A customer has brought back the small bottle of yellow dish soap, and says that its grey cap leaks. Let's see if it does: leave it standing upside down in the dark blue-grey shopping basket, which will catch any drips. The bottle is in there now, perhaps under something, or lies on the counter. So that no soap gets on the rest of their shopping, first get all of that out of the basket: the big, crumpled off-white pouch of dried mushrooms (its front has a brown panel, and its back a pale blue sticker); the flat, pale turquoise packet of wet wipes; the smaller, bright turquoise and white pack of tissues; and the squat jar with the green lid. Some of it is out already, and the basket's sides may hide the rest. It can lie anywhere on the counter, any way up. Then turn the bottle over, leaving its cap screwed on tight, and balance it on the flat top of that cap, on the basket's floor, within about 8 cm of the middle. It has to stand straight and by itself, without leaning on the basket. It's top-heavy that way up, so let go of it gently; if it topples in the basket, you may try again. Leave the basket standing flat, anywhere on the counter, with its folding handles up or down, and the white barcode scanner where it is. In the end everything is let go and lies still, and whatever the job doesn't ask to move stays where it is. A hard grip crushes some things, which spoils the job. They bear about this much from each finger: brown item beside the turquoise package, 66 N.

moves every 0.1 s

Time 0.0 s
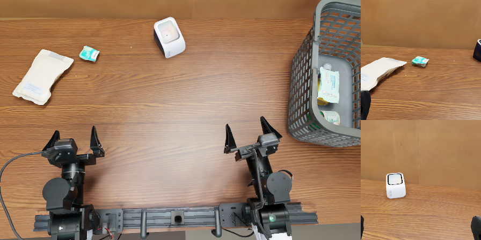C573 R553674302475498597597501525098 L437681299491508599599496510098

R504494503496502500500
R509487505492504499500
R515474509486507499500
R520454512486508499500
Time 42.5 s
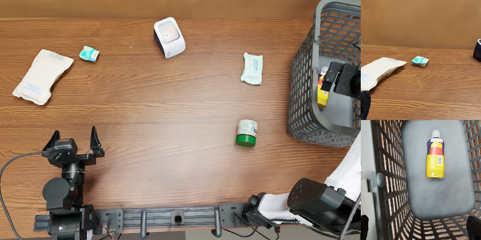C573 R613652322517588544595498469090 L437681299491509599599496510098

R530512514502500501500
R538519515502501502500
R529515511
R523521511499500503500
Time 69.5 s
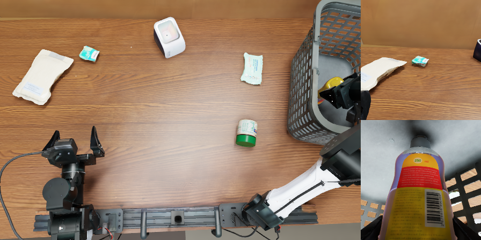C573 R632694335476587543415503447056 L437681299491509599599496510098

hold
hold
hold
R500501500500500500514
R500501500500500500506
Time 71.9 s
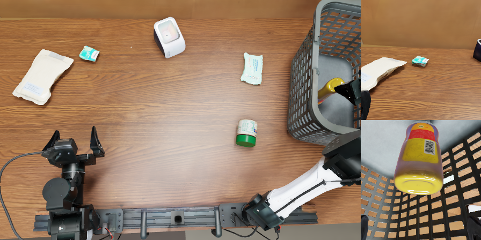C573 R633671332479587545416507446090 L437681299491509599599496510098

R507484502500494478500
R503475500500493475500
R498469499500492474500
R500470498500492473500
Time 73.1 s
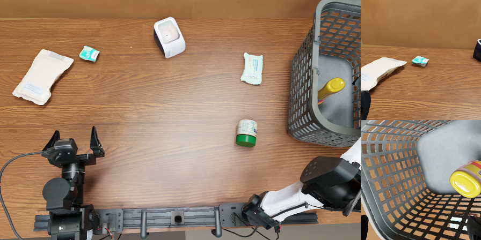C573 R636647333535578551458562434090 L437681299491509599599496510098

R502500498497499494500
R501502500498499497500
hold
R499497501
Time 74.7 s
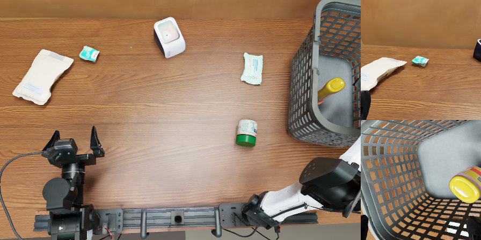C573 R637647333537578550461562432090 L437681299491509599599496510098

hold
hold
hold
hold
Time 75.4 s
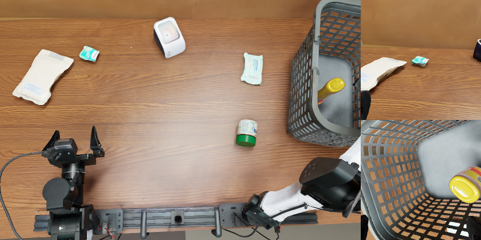C573 R637647333537578550461562432090 L437681299491509599599496510098

done
